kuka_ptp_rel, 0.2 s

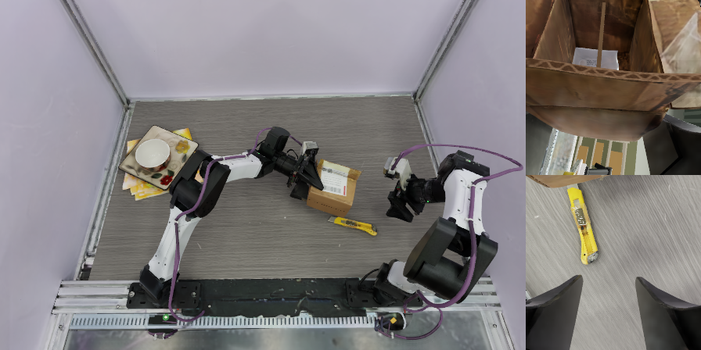R joints -31 77 58 -73 -40 -91, 218 -341 132, 31 56 -77, 87 -50 -2, 58. L joints -39 135 90 10 77 -62, 265 -131 122, -47 -87 -12, 3 -15 99, 80. Camera -171 -2 956, 51 3 -86, 0 -100 -3

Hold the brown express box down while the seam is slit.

L: PTP_REL {A1 0.00, A2 0.71, A3 -1.03, A4 4.91, A5 0.73, A6 -11.63}
L: GRIP(69.3)
